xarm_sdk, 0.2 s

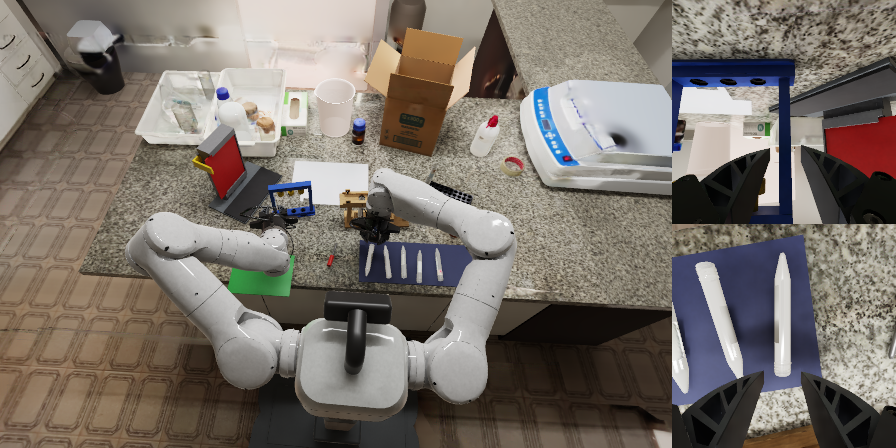R 437 -61 56, -9 1 -100, 14 99 0, 32. L 502 279 103, 88 22 -42, -24 97 0, 37. Camera -166 30 1079, 54 3 -84, 8 -100 1
right.set_servo_cartesian([437.1, -60.9, 55.9, -179.9, -5.3, 172.1])
right.set_gripper_position(303)
left.set_servo_cartesian([501.7, 279.1, 103.0, -179.8, 65.3, -166.0])
left.set_gripper_position(347)

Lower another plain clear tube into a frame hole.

right.set_servo_cartesian([437.2, -61.0, 36.0, -179.8, -4.9, 172.0])
right.set_gripper_position(305)
left.set_servo_cartesian([501.7, 278.9, 103.1, -179.8, 65.3, -165.9])
left.set_gripper_position(337)
